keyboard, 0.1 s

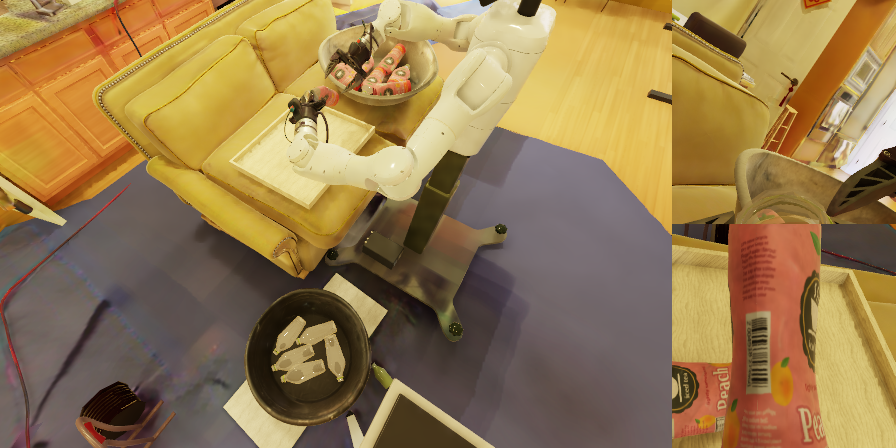R -12 700 1059, -68 52 -51, -70 -28 65, 84. L -107 665 943, 0 -4 100, 84 -55 -2, 29. Camera 1127, -2 85 52, 100 2 0

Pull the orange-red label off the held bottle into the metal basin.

L> x10
